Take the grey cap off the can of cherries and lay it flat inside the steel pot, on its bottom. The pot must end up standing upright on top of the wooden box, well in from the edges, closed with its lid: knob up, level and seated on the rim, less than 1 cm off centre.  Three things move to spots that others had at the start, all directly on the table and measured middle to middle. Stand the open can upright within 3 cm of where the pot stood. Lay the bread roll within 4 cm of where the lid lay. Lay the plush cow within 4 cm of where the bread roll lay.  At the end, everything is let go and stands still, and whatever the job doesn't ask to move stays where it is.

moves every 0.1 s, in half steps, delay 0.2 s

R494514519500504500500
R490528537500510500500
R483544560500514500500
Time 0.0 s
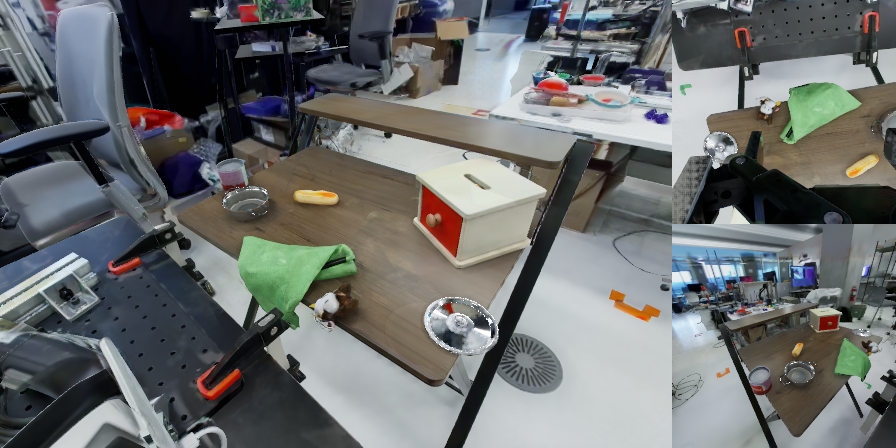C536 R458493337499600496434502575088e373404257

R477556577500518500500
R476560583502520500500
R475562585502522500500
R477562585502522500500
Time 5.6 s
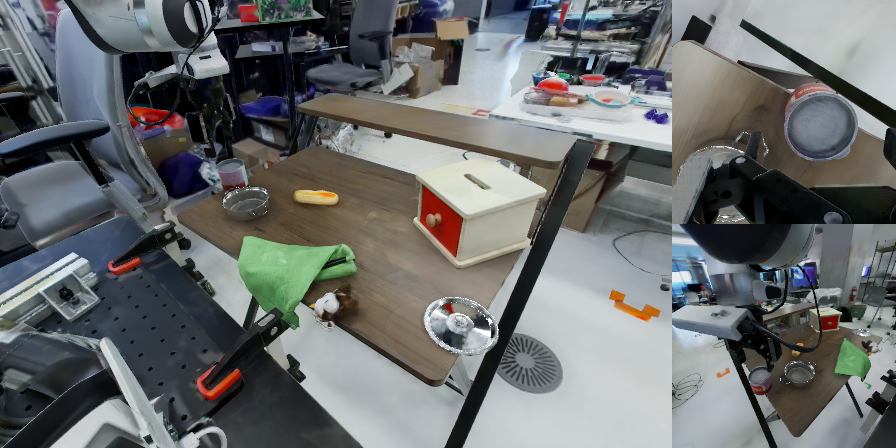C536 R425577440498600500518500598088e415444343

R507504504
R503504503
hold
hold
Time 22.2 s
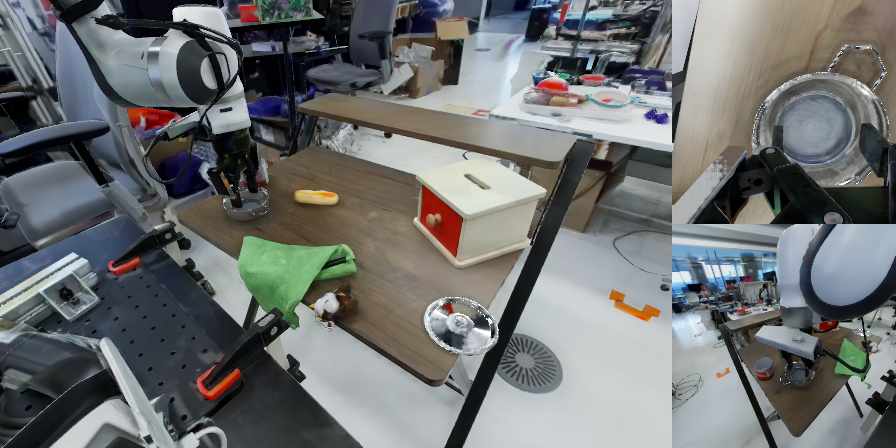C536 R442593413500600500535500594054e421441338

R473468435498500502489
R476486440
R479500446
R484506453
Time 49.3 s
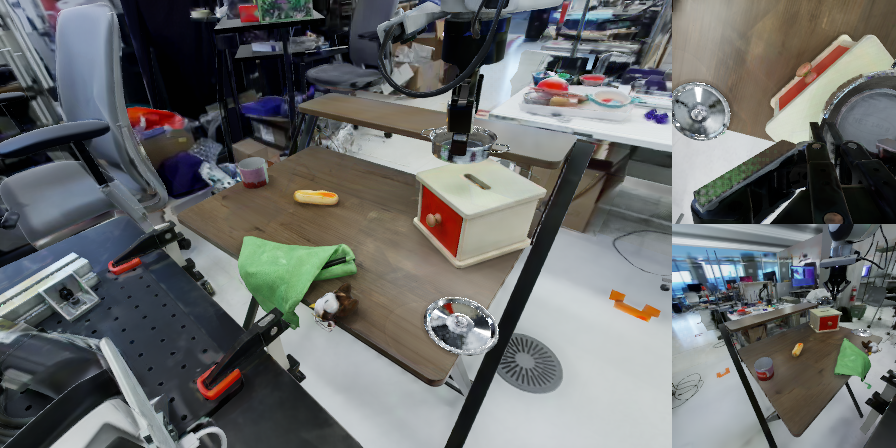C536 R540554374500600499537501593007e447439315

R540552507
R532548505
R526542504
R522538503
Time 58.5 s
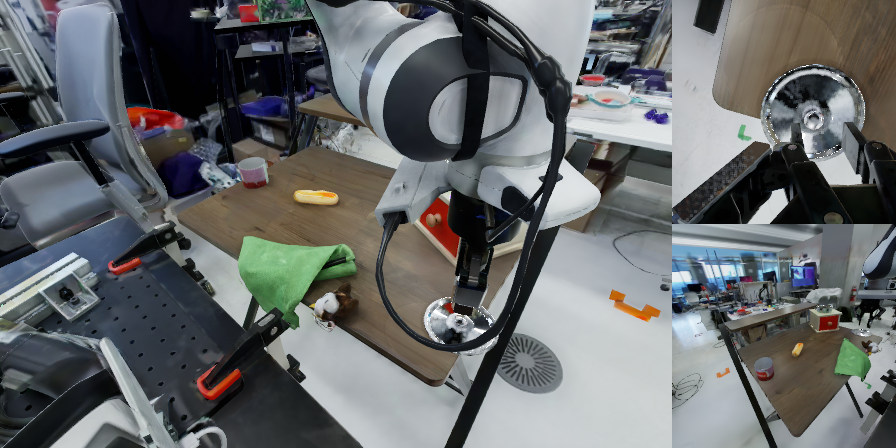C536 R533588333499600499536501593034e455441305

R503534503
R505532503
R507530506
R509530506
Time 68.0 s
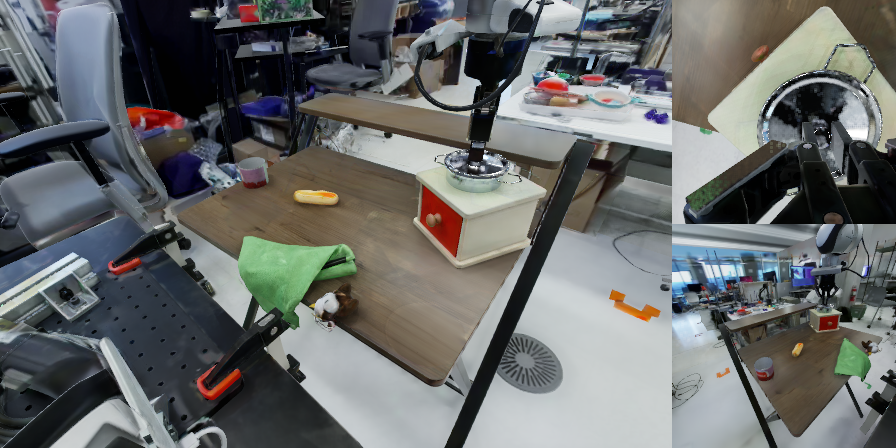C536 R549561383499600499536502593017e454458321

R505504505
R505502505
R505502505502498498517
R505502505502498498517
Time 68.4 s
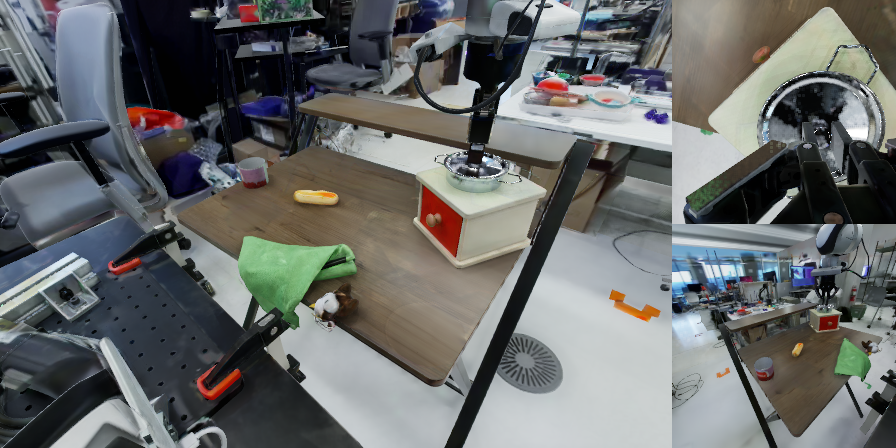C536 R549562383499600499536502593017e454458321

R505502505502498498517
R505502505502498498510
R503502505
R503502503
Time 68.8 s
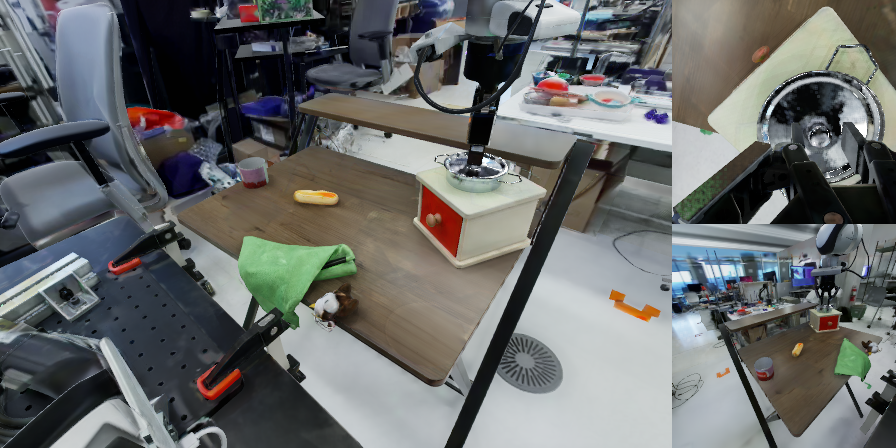C536 R549562383499600499536502593034e454458321

hold
hold
hold
hold
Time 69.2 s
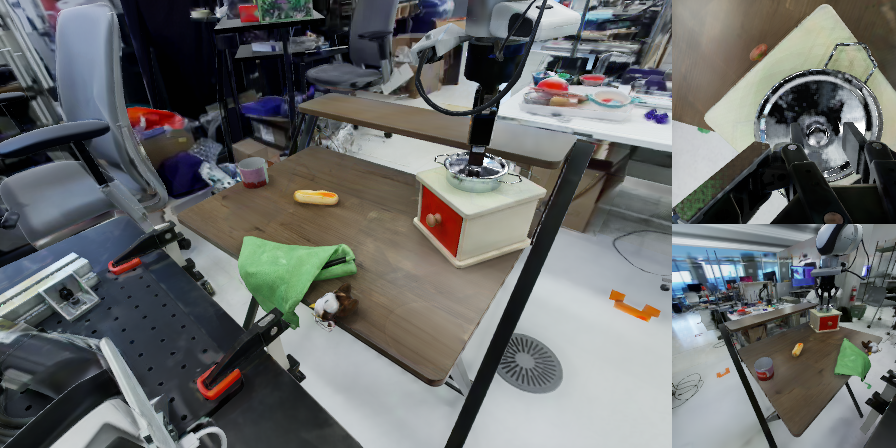C536 R549562384500600499535501594035e454458321

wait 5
R500478502
R498458502
R470456514
R440458524500498502500
R421466526
R402482528498498502525
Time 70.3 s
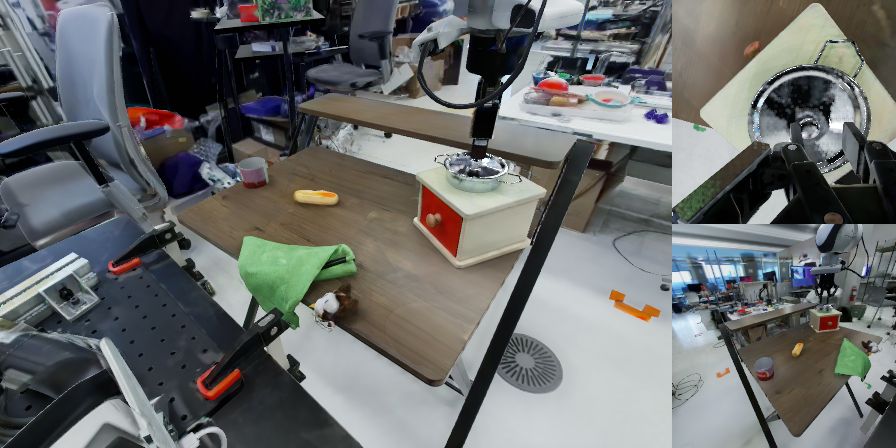C536 R550559385501600501534499594035e453457321

R394492528498500502525
R391500523498500502523
R389506523498500502514
R389508521
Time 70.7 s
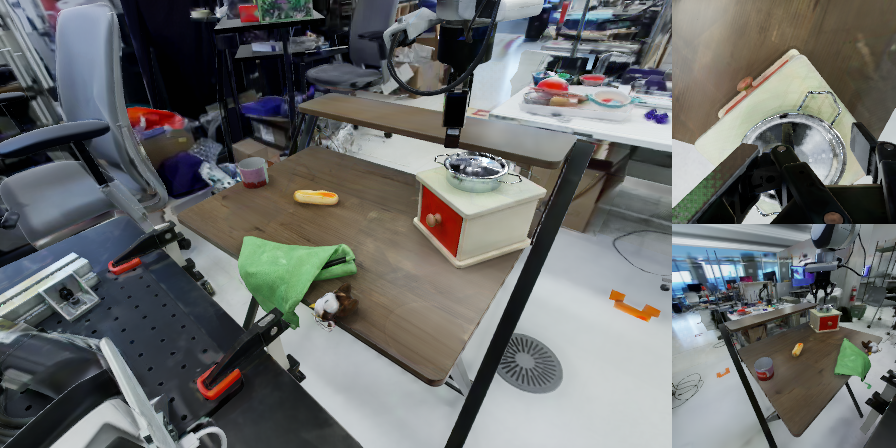C536 R539558392500600501531499595051e449451323

R390508517498500502500
R392508517
R392508517496500501500
R394508518496500499500
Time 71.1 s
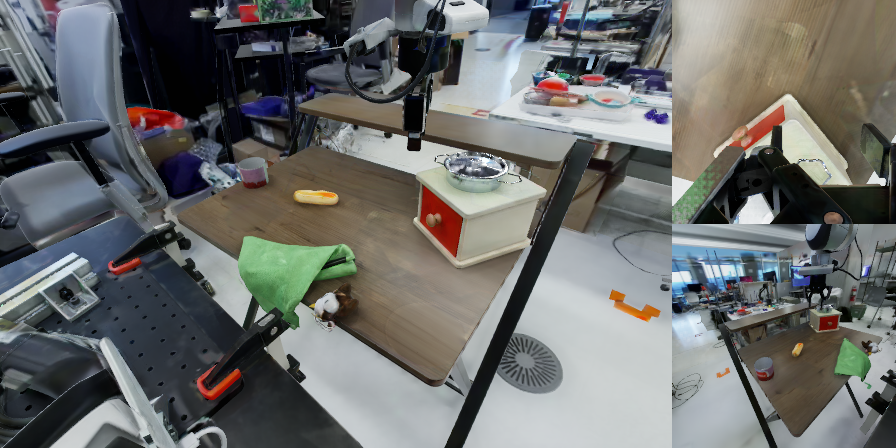C536 R526561399500600501529499596060e444446326

R396508518496498499500
R396508518
R398508517
R400512517497500497500
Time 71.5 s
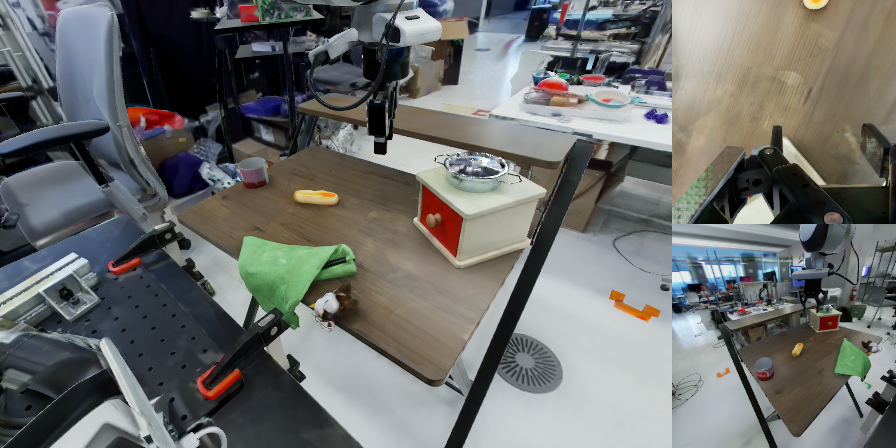C536 R513564405499600501528499596060e439443328

R402514517497498497500
R404516516
R407522514497498497500
R411528513
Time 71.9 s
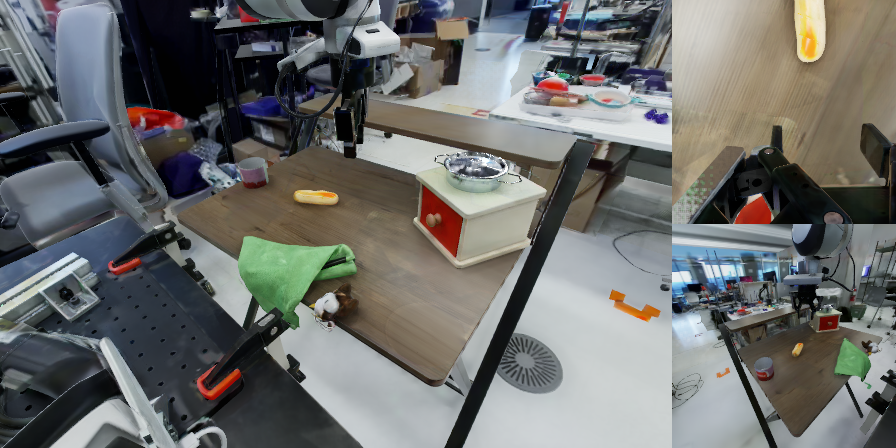C536 R499568411499600502526499597060e434442331

R415532512497498497500
R440522503
R455528500
R466532499495500495500
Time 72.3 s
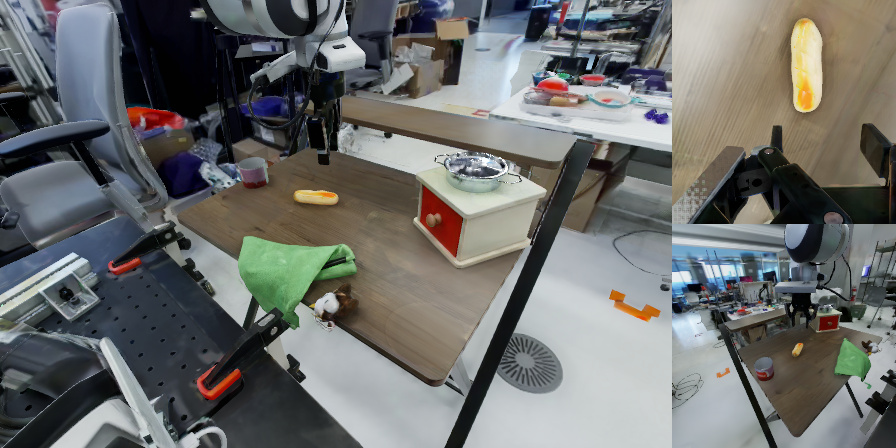C536 R487573416498600502524499597060e430442334

R472536498497500495500
R471536500
R473532500
R480522498
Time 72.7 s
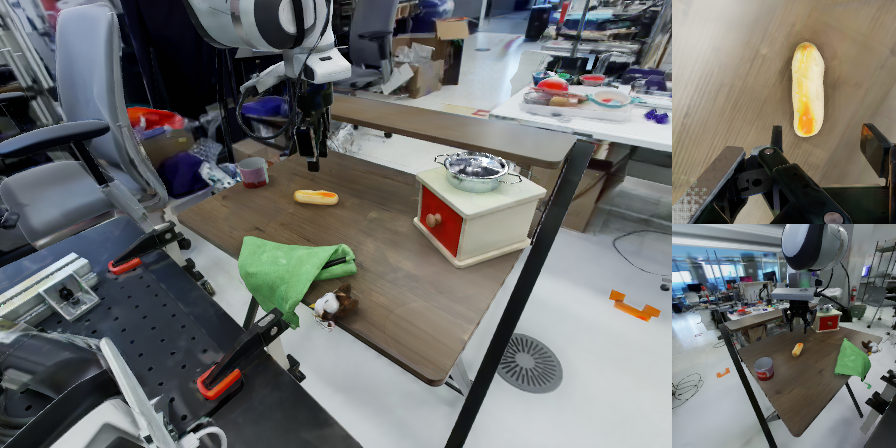C536 R482578417498600501523499597060e429444336

R484518497
R489514495
R491516496
R491518496
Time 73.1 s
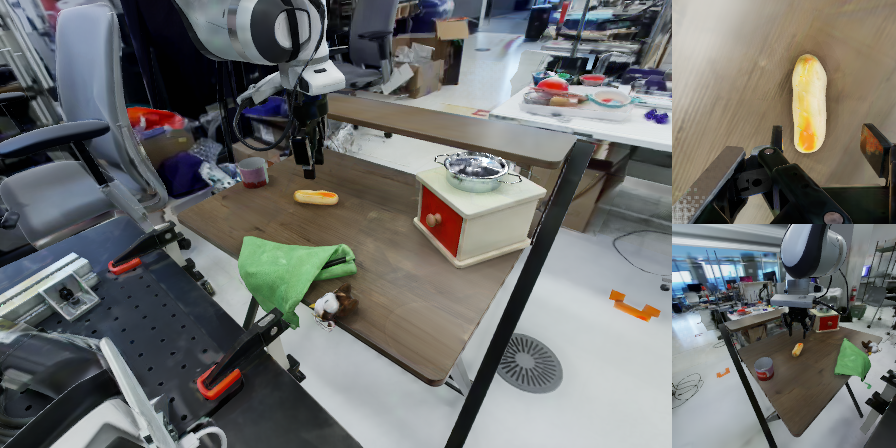C536 R480582418498600502523499597060e429446337

R490520498
R490516498
R492510498
R494504501
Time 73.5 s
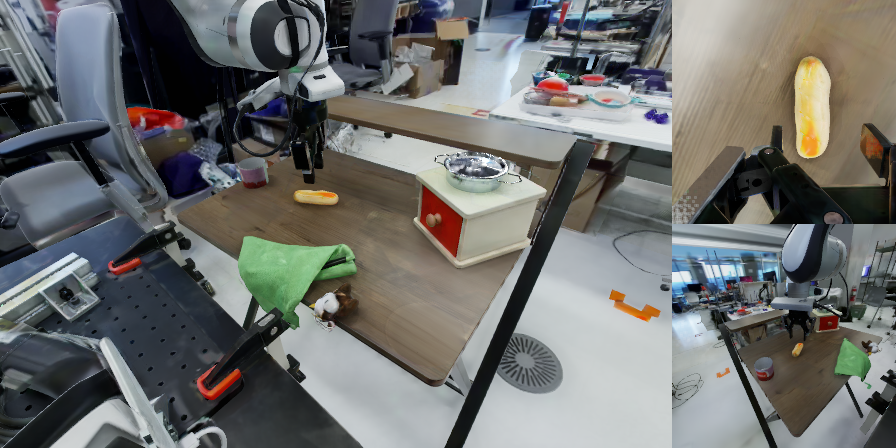C536 R479584417498600501523499597060e429447337

R494500501
R494500501
R494500501
R496500499
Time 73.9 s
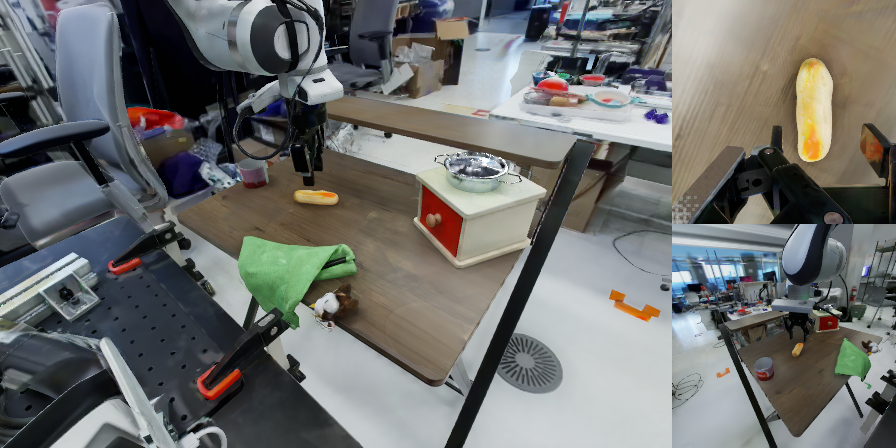C536 R479585417499600501523499597060e429447338

hold
hold
hold
hold
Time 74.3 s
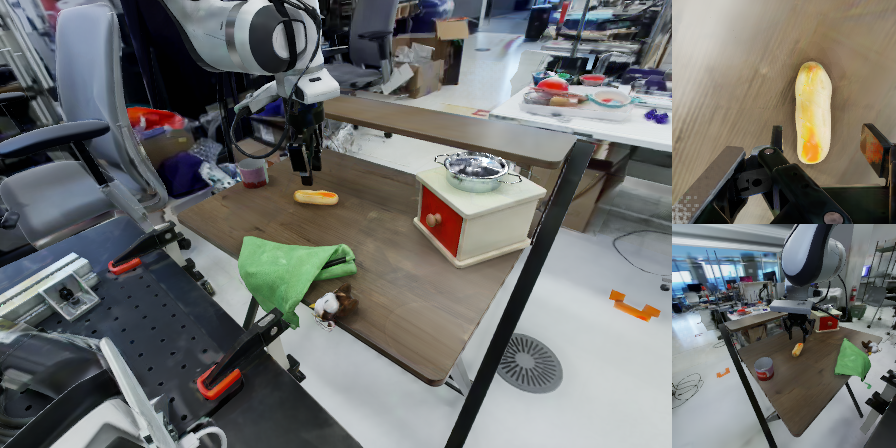C536 R478585418500600500524500597060e429447338

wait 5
R501514496498498502500
R502530498
R502542498498496500500
R503546503
R507544508
R508536510
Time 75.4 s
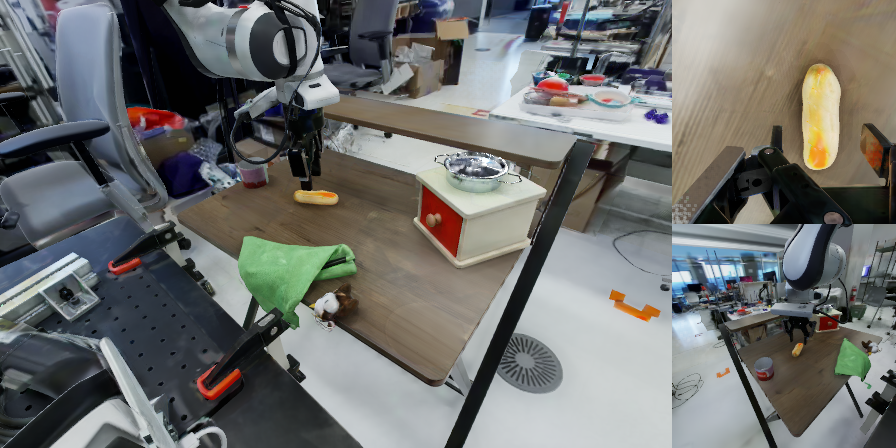C536 R478588416500600499523501597060e429449339

R509528514
R509524514
R509522514
R509522514
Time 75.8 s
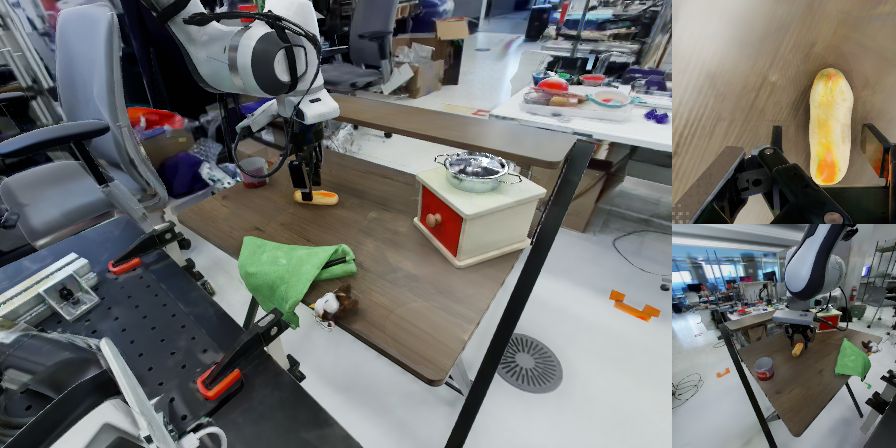C536 R478593416500600499523501597060e430452340

R509520514
R509516514
R510510512
R510506512
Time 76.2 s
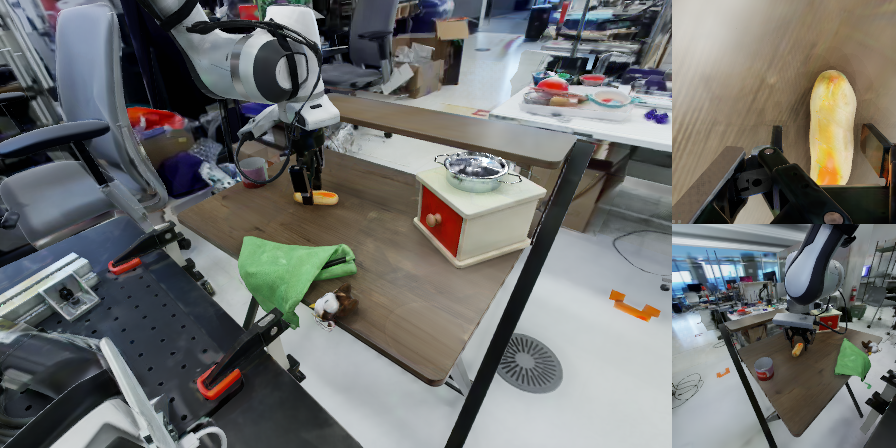C536 R478596416500600499523501597060e430454340

R508504512
R508504512
R508504512
R506504510
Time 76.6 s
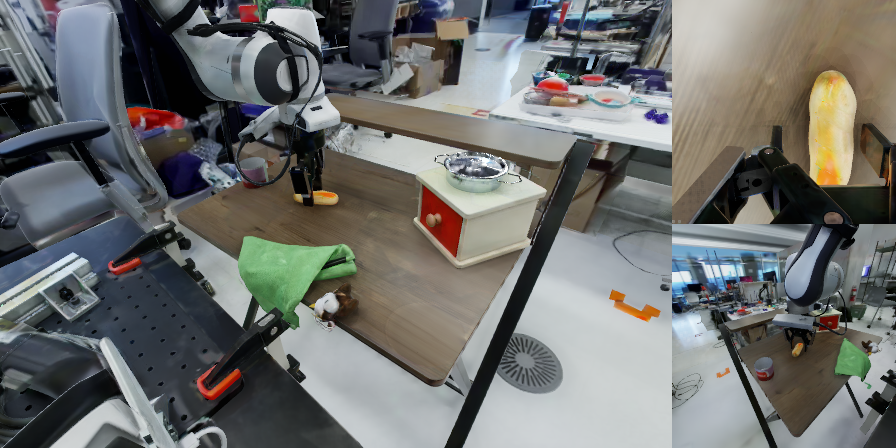C536 R478597416500600499523501597060e430455341

R505504505
hold
hold
hold
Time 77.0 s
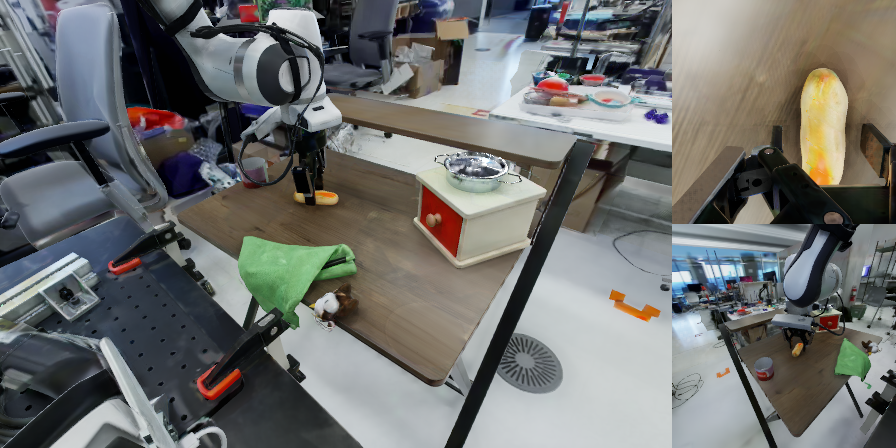C536 R479597417501600500523500597060e430456341

R498498498
R498496498
R497498497
R497498495
R497498495
R497498497
R498496498
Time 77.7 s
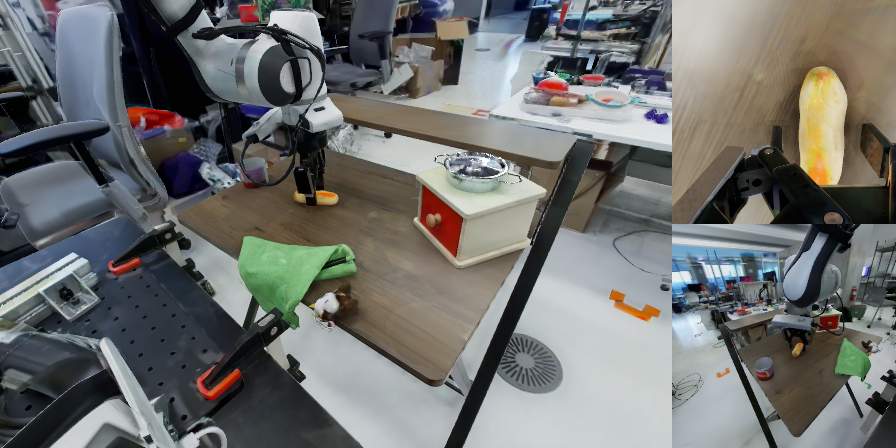C536 R479597418501600500522500598060e430456341

hold
hold
R498496500500500502460
R498496500500500502460
R500496500502500502460
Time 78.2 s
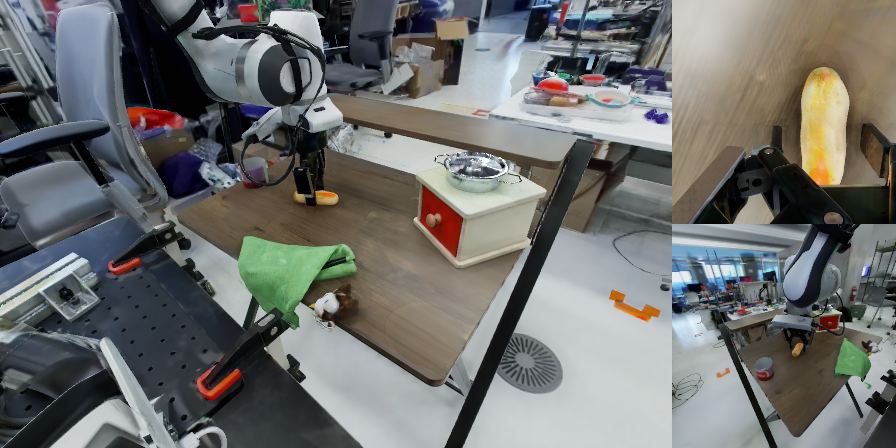C536 R479597417500600499522501598059e430456341

R500498500502500500460
R498498500502500500463
R496498501502500500471
R496498501502500500473
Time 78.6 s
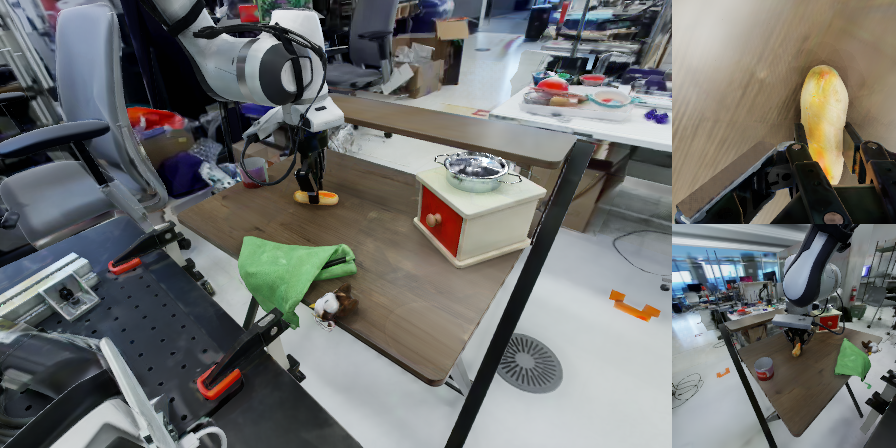C536 R479597417500600499522501598029e431456341

R496498501502500500473
R496498501502500500473
R496500501
R496500499
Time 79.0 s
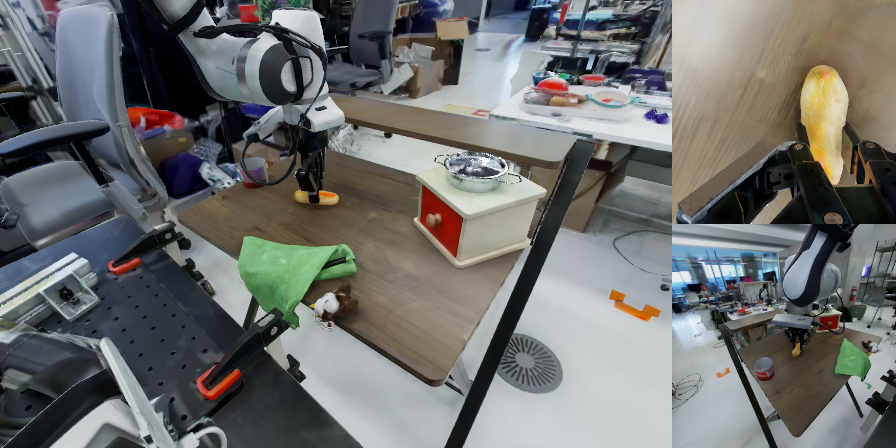C536 R479597417500600499522501598027e431456341

hold
hold
R501478494
R506456491500498500490
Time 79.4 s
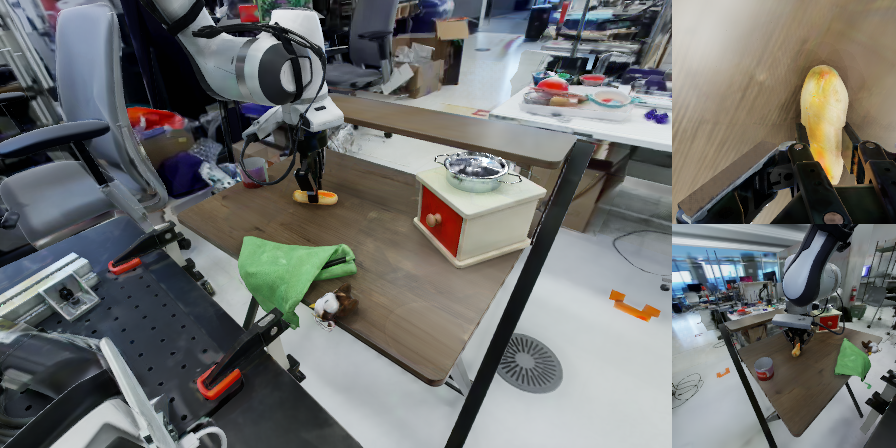C536 R479597417500600499522501598027e431456341

R519444469500492500490
R530440447500486500490
R536446430498482502490
R541456417498480502490
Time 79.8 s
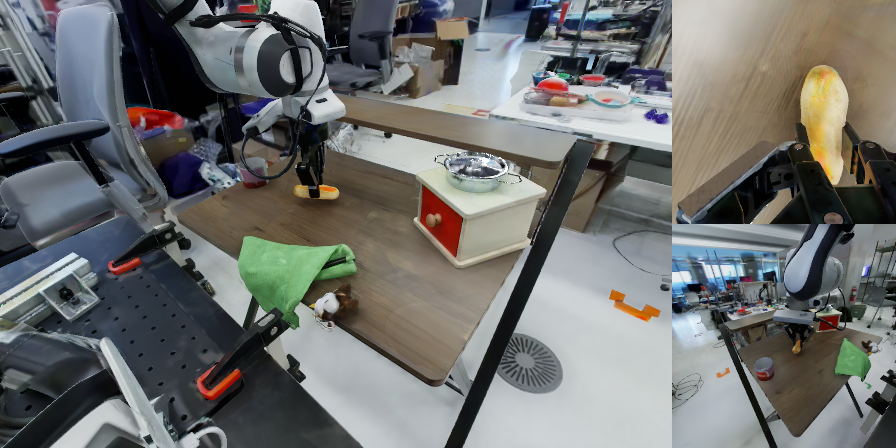C536 R481592416500600500520500598027e431452339

R544464413498478500490
R544470413498476500490
R530478437498482498490
R532480437498480498490
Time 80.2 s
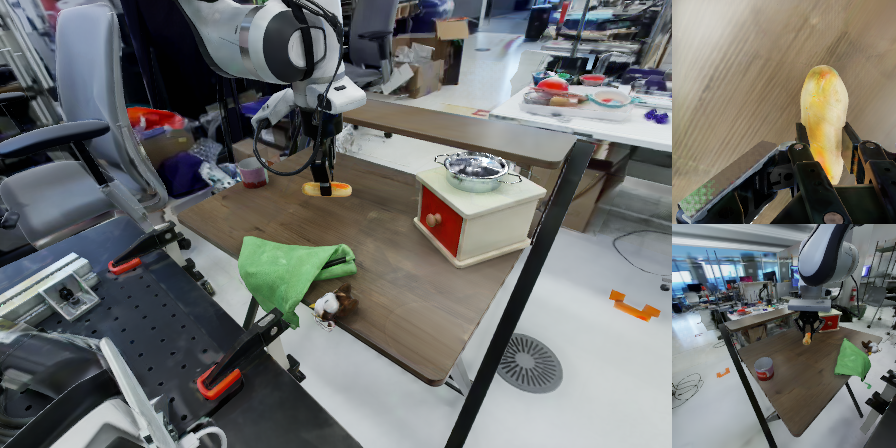C536 R487586405499600500510500599027e434445333

R534480436498478498490
R542478427499476496490
R537482443499482496490
R540482437499480496490
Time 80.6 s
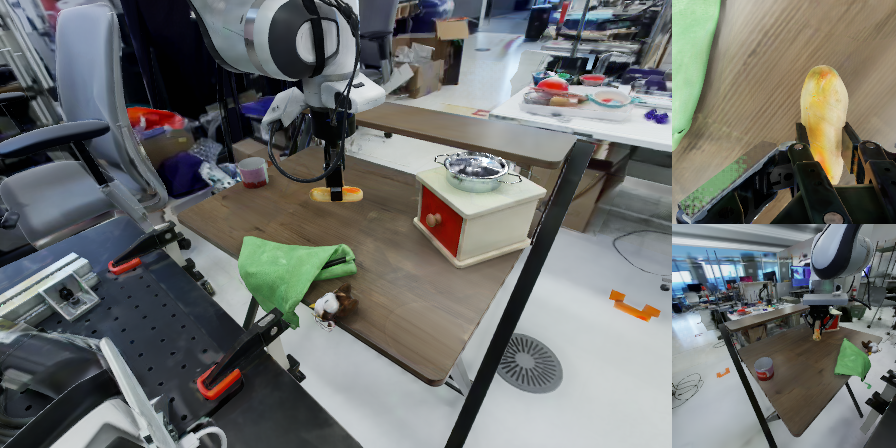C536 R492583395498600500501500600027e436440328

R543480436498478498490
R547480426498476498490
R539484443499482496490
R542482440499480496490
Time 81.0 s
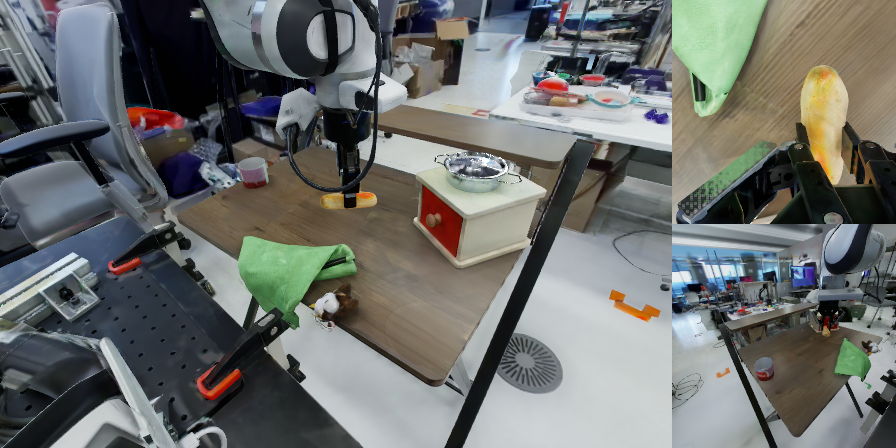C536 R498581385498600500491500600027e439437322

R542482438499478496490
R548480429499476496490
R541482443499482496490
R544482440499482496490
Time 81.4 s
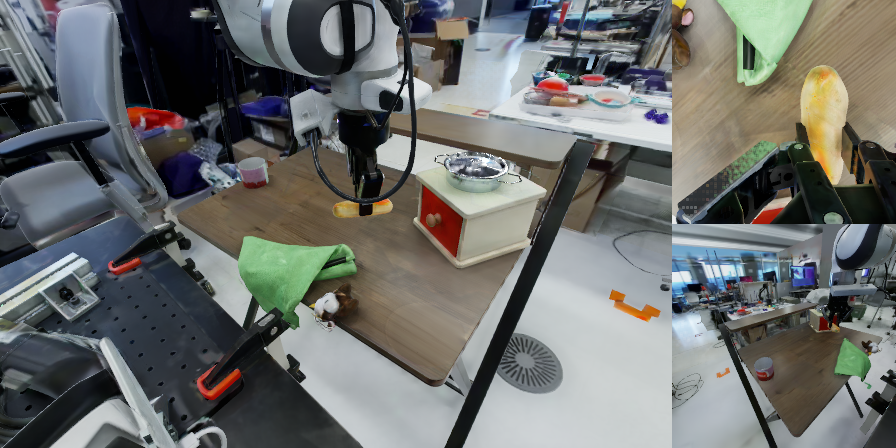C536 R504579376498600500482500598027e441434317

R545480436499478496490
R550480429499476496490
R543484444498482498490
R546486440498480498490
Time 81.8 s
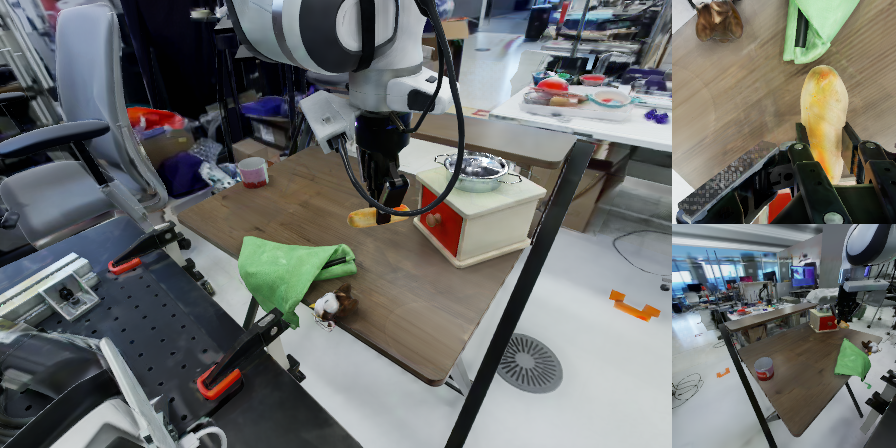C536 R510576366498600500472499596027e443432312

R547488436498478498490
R551490425497476497490
R542492440497482497490
R544502438497482497490
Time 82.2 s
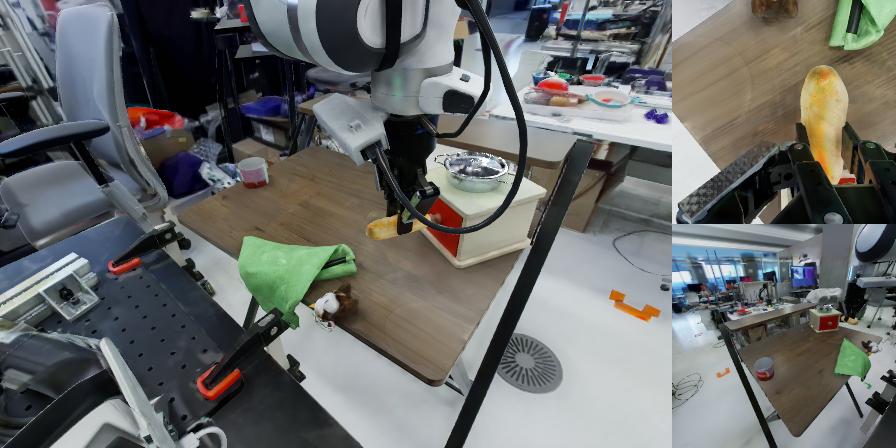C536 R515575358498600501464498593027e445430307

R544510438497478497490
R550518431497476497490
R543518446497482497490
R545542454498484498490
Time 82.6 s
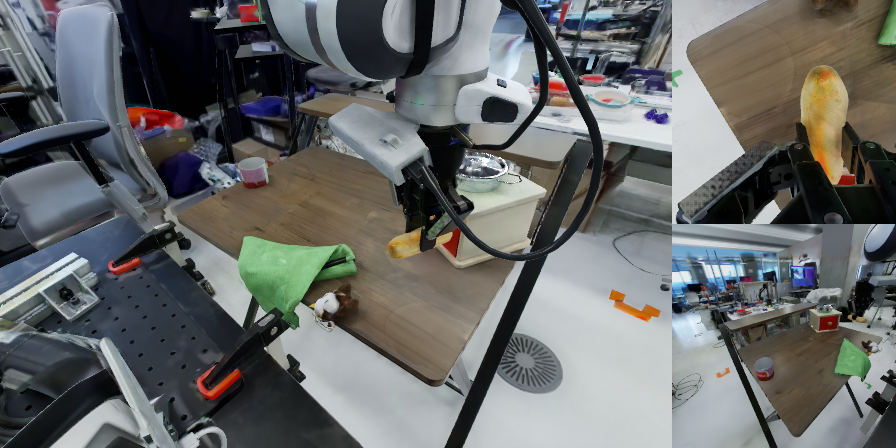C536 R521574348499600501456499590027e447430302

R547564463498484498490
R550582466498484498490
R550572478498488498490
R547574490498492498490
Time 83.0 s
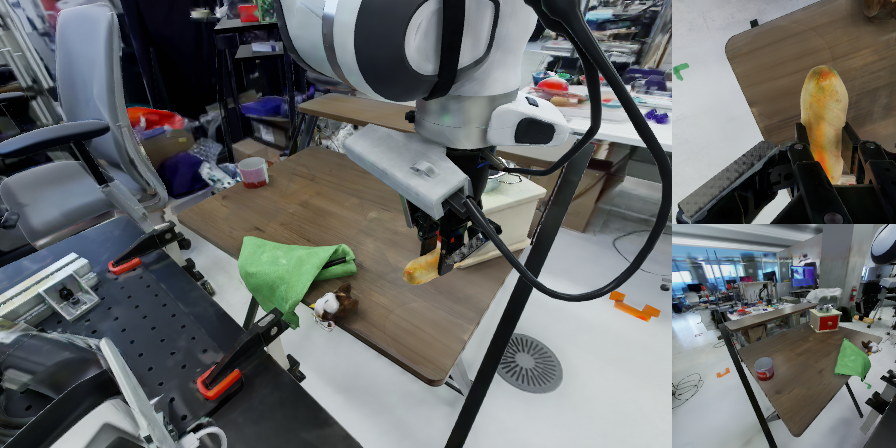C536 R525578338498600500447499585027e451432298

R545570500499494496490
R542566505499496496490
R538558506497496495490
R536554504497496495490
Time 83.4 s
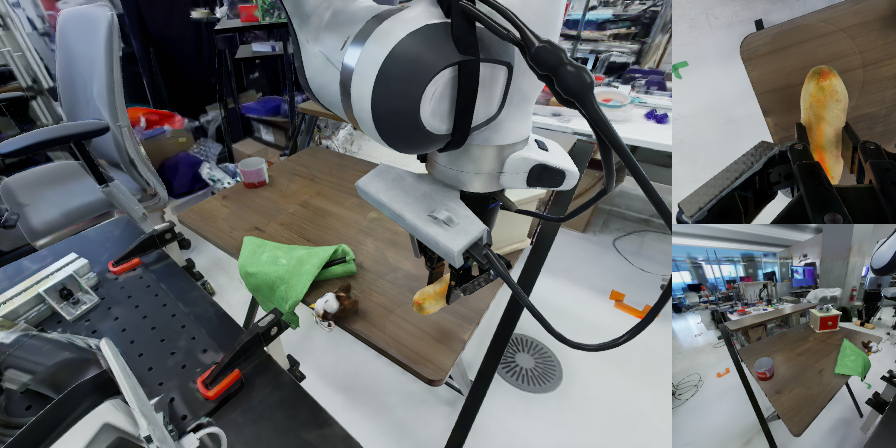C536 R527586335498600501445498583027e455438298

R534546503497498495490
R534540503
R532536503
R533536501497498495490
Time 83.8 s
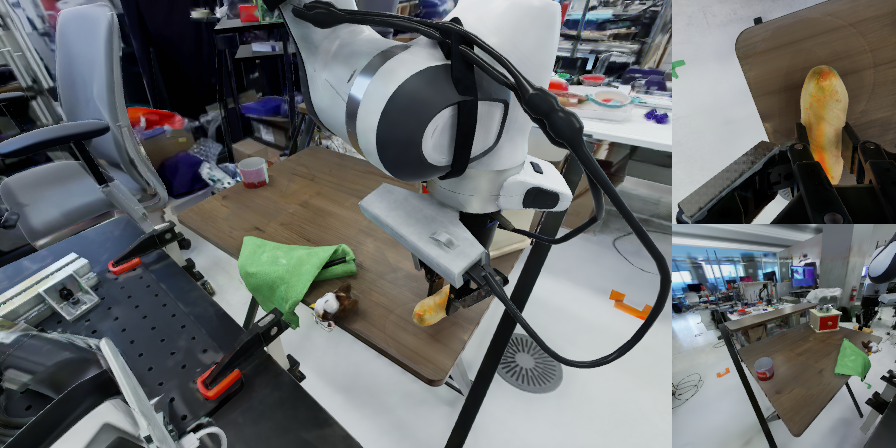C536 R528592335497600501444498583027e458442299

R531532501497498495490
R531526501497498495490
R529522500497498495490
R529518500497498495525
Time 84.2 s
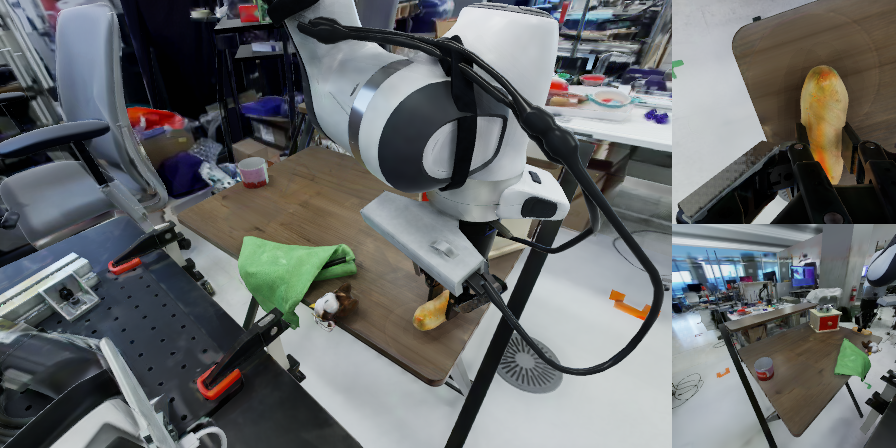C536 R528594335497600501444498583027e459444299

R529518500497498495525
R529518500497498495525
R525518499497498495517
R519514498497500497508
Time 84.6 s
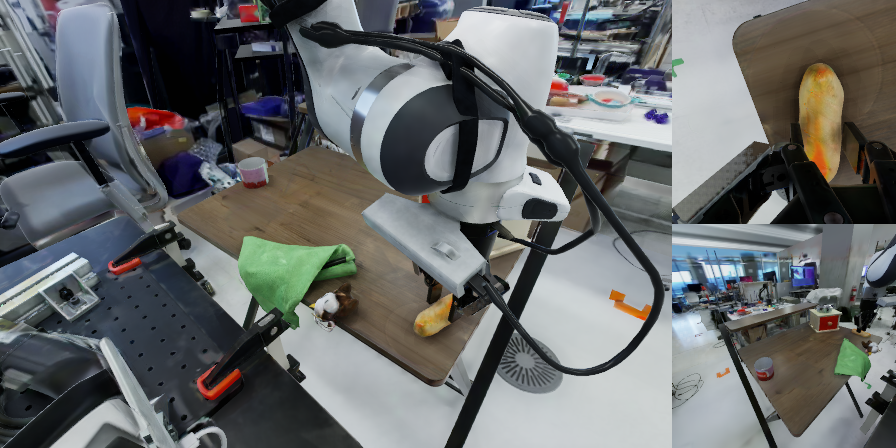C536 R529595336498600501443498582039e459445299

R511508496
R506502499
hold
R498494502
